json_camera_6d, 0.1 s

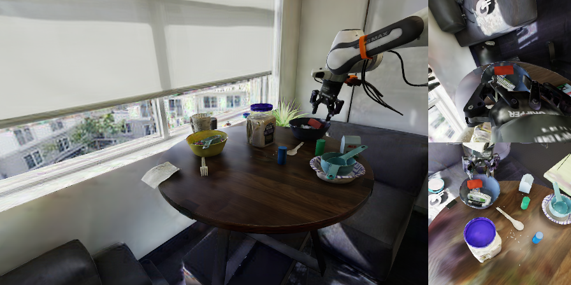R 476 -117 961, -3 82 57, 44 52 -73, 72. Camera 374, -7 -93 -37
{"arm": {"position": [0.476, -0.117, 0.961], "rotation": [0.896, -0.233, 0.378, 0.443, 0.519, -0.731], "gripper": 0.072}}

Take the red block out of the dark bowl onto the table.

{"arm": {"position": [0.470, -0.125, 0.969], "rotation": [0.889, -0.220, 0.401, 0.454, 0.532, -0.715], "gripper": 0.073}}
